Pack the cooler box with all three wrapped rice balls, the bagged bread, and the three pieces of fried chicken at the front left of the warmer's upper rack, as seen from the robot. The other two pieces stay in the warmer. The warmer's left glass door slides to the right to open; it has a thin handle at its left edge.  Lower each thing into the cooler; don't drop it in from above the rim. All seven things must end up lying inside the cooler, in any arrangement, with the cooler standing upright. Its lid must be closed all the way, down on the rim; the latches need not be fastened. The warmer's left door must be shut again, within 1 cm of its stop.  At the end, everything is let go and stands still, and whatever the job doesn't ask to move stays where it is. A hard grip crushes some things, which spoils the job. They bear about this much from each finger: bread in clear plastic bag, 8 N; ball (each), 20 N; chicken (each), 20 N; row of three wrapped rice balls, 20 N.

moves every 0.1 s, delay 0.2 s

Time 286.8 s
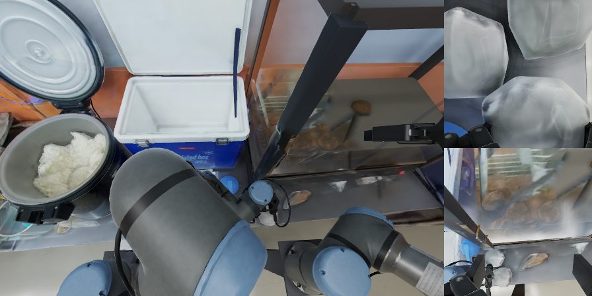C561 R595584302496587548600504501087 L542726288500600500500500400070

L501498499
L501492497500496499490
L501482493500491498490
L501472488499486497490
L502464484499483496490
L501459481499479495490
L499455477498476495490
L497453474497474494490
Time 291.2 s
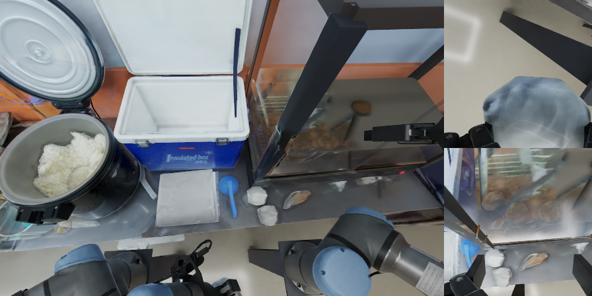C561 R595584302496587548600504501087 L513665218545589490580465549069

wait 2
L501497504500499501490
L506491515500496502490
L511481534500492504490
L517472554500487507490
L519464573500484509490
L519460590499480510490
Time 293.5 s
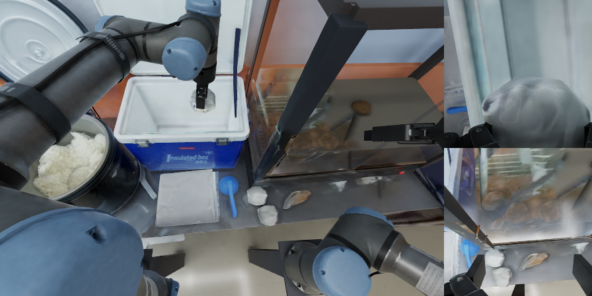C561 R595584302496587548600504501087 L491630366491600501504499600069

hold
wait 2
L503510503498499500490
L510536510495495498490
L520573517490489495490
L528609519486483493490
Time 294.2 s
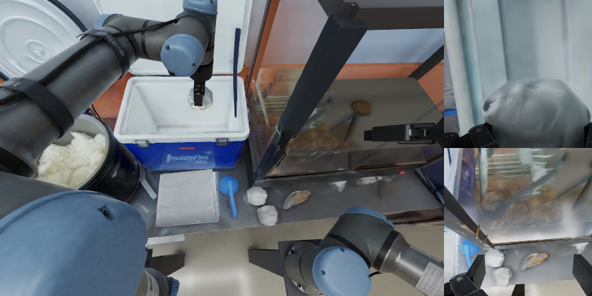C561 R595584302496587548600504501087 L492634368491600499502501600069

L532633515482479492490
L532646506480477493490
L529645495479477494490
L524632485481479496490
L518606481484483497490
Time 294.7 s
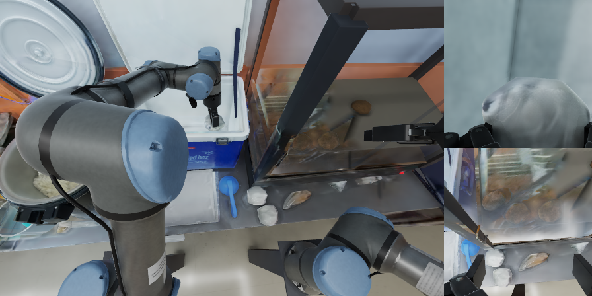C561 R595584302496587548600504501087 L505691372506596472473529592069

L511568485490489498490
L504531493495495499490
L501507499
hold
hold
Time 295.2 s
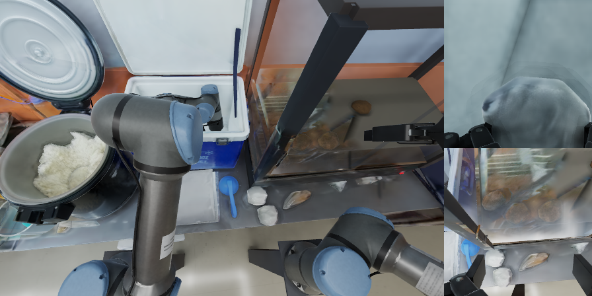C561 R595584302496587548600504501087 L510720367514590460460543581069

hold
hold
L500501500500500500519
L500501500500500500519
L500500500500500500519
L500500500500500500507
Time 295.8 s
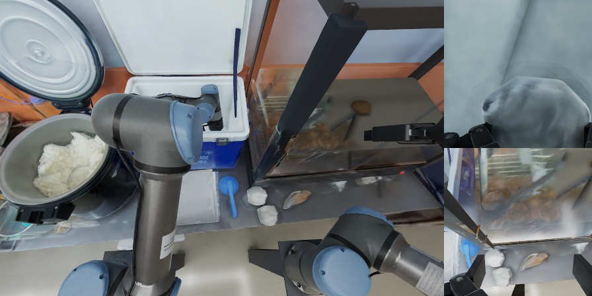C561 R595584302496587548600504501087 L510720367514590460460543581080

hold
hold
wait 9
L497491503503501501500
L491467512510506501500
L481433522519513503500
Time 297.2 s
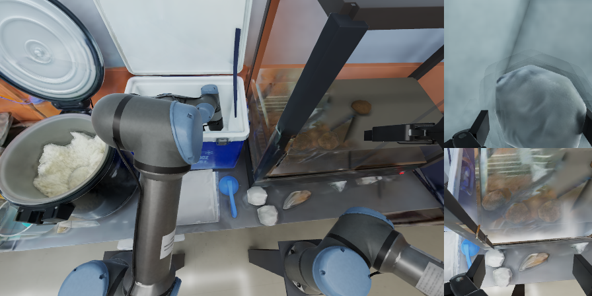C561 R595584302496587548600504501087 L510720367514591460460542581088

L472399529527520505500
L465376527532523508500
L461363520534524511500
L459363509533521513500
L460375500530518513500
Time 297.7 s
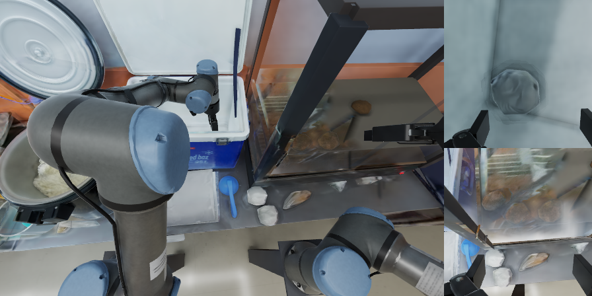C561 R595584302496587548600504501087 L497677378500600497484503599088

L467399493524513512500
L478434492515508508500
L490470495506503504500
L498493498
hold
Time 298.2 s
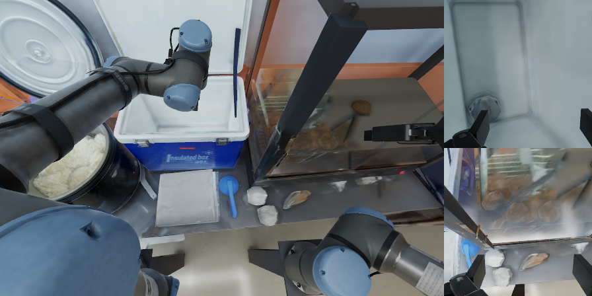C561 R595584302496587548600504501087 L485637377488594531505469595088

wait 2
L511503488499503500500
L541510454494510499500
L577519402487519497500
L562514419489515497500
L567519389486519498500
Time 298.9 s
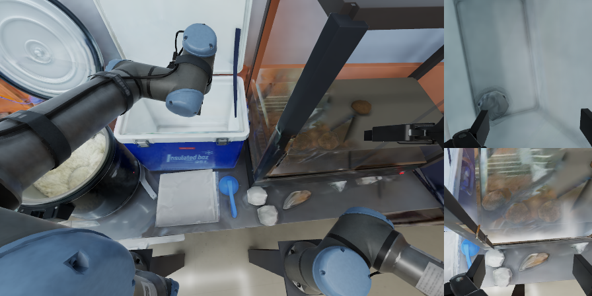C561 R595584302496587548600504501087 L497640363492596525515476596088

L565525353482524499500
L558521366485522499500
L536520360484522500500
L519522348483523502500
L515520364484521502500
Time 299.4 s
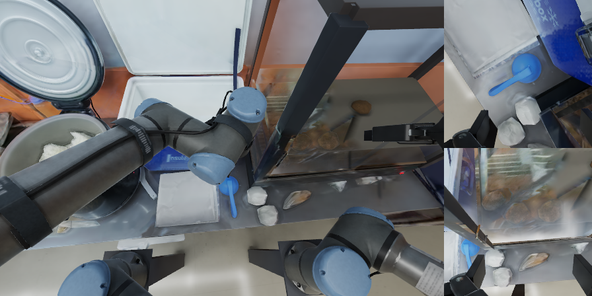C561 R595584302496587548600504501087 L521649311498600505542496591088

L497515385487517502500
L488514403488515503500
L485514400489515503500
L491506457495507502500
L497501489
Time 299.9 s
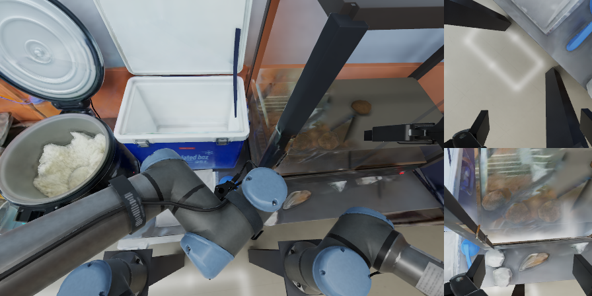C561 R595584302496587548600504501087 L520657252491598483568519571088

hold
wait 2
L504502503500501499500
L515509512501505498500
L531521525502511497500
L546534537503517496500
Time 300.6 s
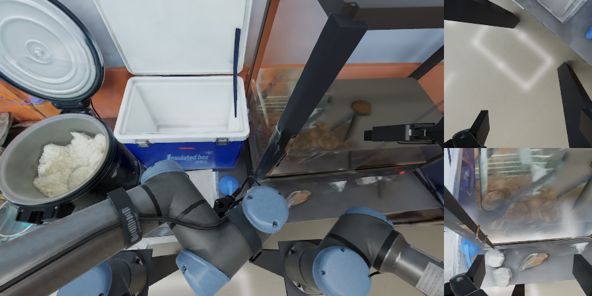C561 R595584302496587548600504501087 L521658250491598482570519569088

L556548544504522495500
L562561548504525494500
L564573547505526494500
L561582544505527494500
L554586537505526495500
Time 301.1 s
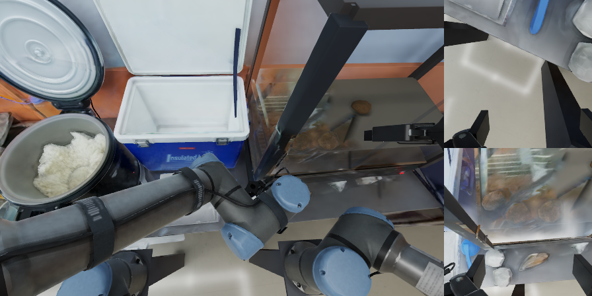C561 R595584302496587548600504501087 L546681269495599490590509543088

L544584529505524496500
L534576521505520497500
L524561514504516498500
L514540508502511499500
L506518503501505499500
